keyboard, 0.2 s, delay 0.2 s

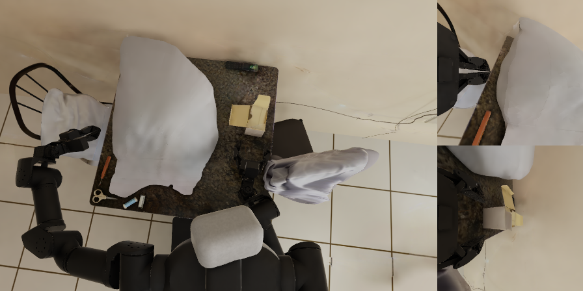R 148 1226 347, 18 31 93, 98 0 -19, 92. L -515 1206 389, 40 72 57, 22 52 -82, 0. Camera 1278, 0 97 26, 100 0 0

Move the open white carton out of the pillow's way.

-
